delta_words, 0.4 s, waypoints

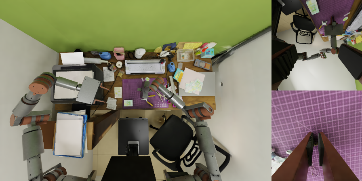R 57 876 81, -21 98 3, 16 0 99, 8. L -197 581 24, 77 57 -27, 33 0 95, 72. Camera 897, 0 100 9, 100 0 0

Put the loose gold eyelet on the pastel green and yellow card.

R left 28 up 41 near 23 tipaway 0 close 5 L right 0 tipaway 0 open 1
